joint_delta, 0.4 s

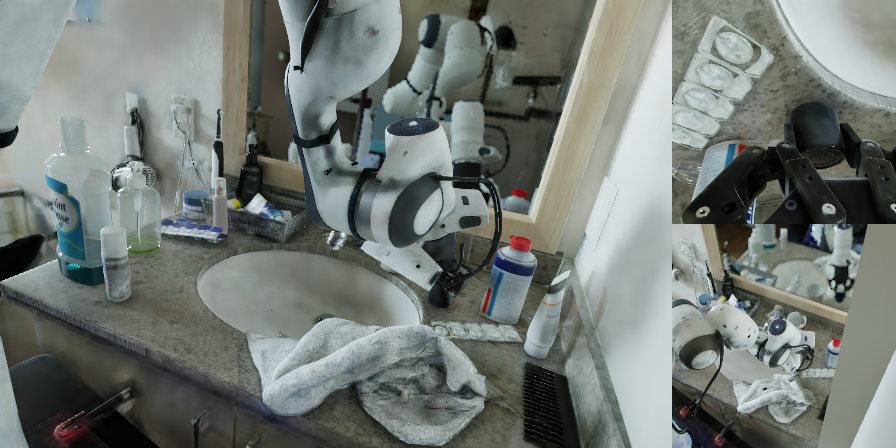R joints -25 27 3 -125 -15 180 11, 634 -225 27, 44 -16 -88, 33 94 0, 43. Camera -52 -369 400, 81 45 -37, 52 -85 11

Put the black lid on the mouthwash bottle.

R500496500495500501500460
